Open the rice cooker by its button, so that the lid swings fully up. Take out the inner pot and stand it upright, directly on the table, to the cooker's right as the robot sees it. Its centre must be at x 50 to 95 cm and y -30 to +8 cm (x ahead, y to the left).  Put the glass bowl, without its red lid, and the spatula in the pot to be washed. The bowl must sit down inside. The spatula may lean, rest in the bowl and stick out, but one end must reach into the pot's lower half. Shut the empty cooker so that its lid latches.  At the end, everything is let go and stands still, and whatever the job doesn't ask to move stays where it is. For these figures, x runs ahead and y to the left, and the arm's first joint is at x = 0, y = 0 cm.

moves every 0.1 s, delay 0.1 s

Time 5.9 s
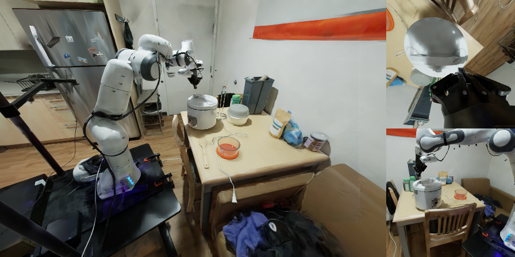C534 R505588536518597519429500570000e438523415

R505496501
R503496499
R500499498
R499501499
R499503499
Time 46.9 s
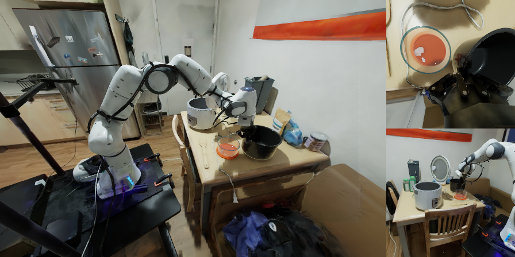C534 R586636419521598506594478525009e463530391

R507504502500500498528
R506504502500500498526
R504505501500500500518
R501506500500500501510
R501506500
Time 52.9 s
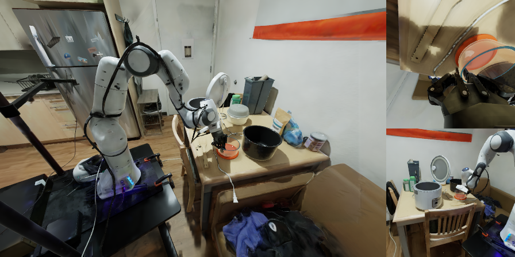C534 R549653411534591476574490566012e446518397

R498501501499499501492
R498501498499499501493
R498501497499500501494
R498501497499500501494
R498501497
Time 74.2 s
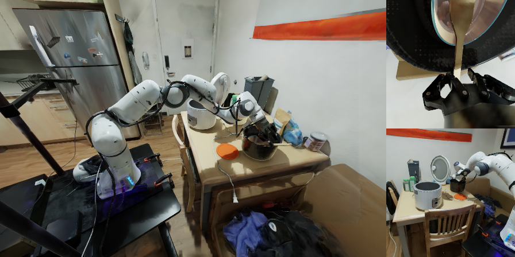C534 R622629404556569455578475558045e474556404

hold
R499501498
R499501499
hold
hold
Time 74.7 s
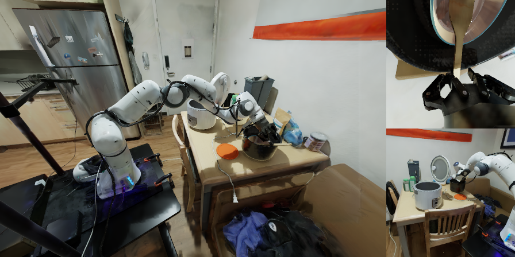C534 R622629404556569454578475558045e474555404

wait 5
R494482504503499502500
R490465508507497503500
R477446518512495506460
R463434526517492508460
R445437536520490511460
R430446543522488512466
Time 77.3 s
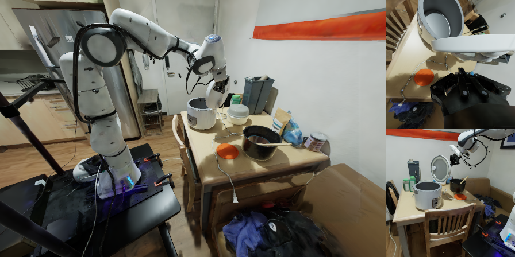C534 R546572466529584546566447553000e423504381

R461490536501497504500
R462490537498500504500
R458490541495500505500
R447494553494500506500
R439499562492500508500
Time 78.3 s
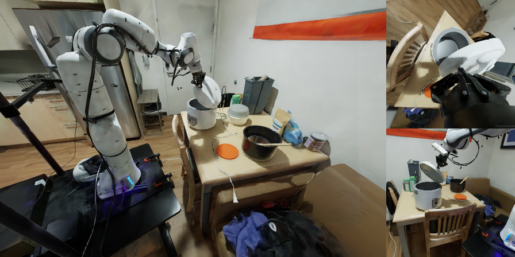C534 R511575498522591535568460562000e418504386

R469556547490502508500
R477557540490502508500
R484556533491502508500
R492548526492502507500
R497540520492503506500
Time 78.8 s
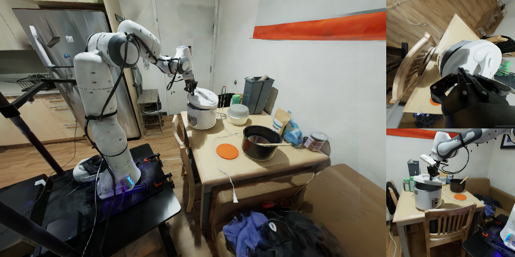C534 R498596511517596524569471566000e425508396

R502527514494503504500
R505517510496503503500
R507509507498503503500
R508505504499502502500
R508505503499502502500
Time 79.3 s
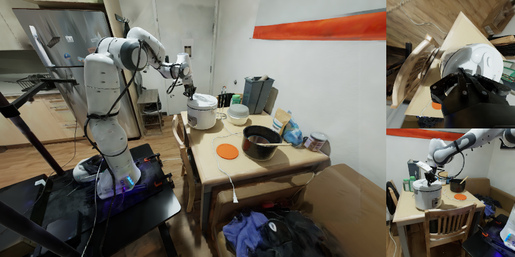C534 R495605514514597519570477567000e429511401

R508505502499502502500
R508505502499502502500
R508504502
R508503502
R508503502
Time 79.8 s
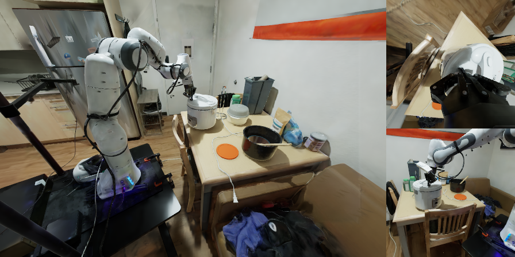C534 R495606514514597519571477567000e430511402

R508503502
R507503502
R505503501
R502504500
R500504499
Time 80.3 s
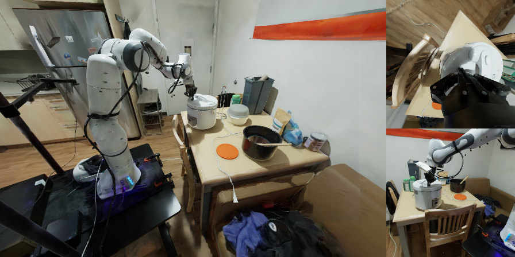C534 R497606515513597518572478566000e431512403

R499504499
R499504498
R499504498
R499504498
R499504499
R499504498
R499504498
R499504498
R497486496500500500540
R495469493500500500540
R486453480500500500540
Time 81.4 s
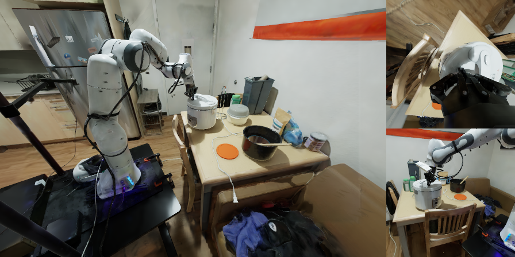C534 R498606515513598518572478566007e430512402

R477439468500500500540
R472437462501500500540
R470442460501499499540
R475460467501498499540
R480477475501497499540
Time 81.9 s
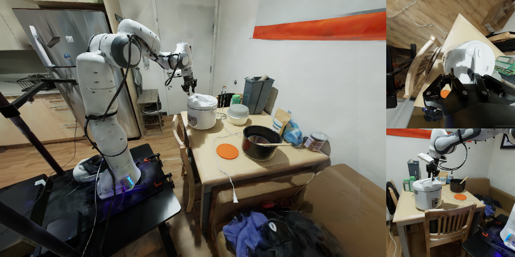C534 R494590509513598517574479564047e425508397

R485489483501497500532
R489495488501497500525
R491495490501498500517
R491492492502498500508
R492491493
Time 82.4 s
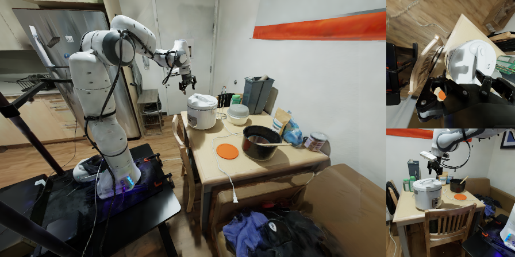C534 R491588505512598516573480565084e421506393

R494491495
R496494497
R499498500
R501501502
R503503503
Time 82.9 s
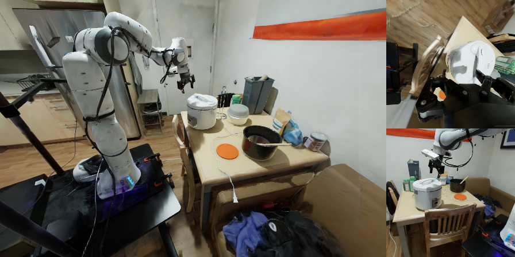C534 R489585503513598518572479566084e418504390

R503503503
R502501503
R502501504
R501501504
R501501504
R501501504
R501500503
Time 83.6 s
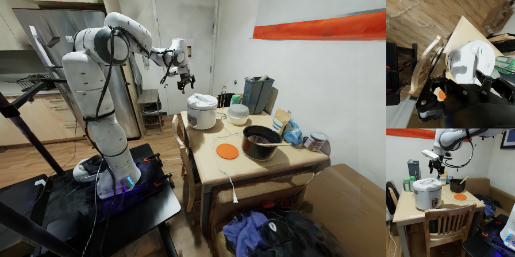C534 R489586503513597518572478565084e418504390

R501499503
R501499503
R501498502
hold
hold
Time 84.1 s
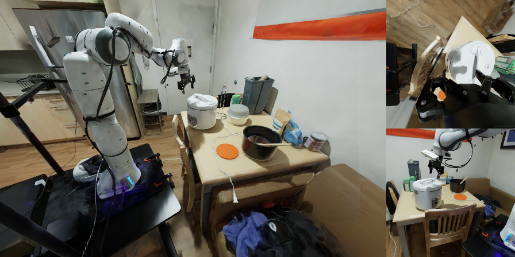C534 R490586503513597519572478565084e418505390

hold
hold
hold
hold
hold
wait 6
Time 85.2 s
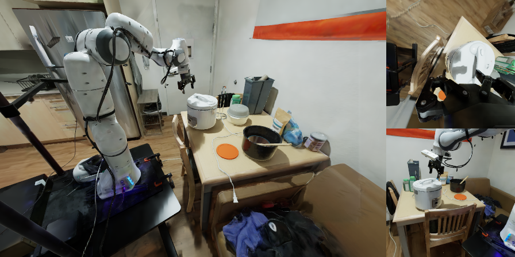C534 R490586503513598518572478565084e418505391

hold
hold
hold
hold
hold
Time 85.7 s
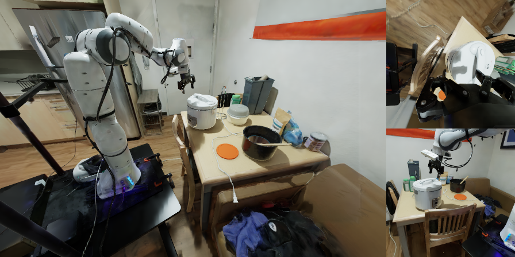C534 R490586503513598518572478565084e418505391

hold
hold
hold
hold
hold
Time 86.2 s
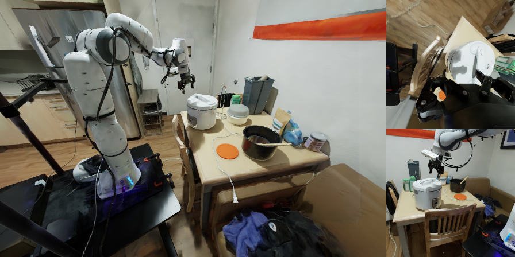C534 R490586503513598518572478565084e418505391

done
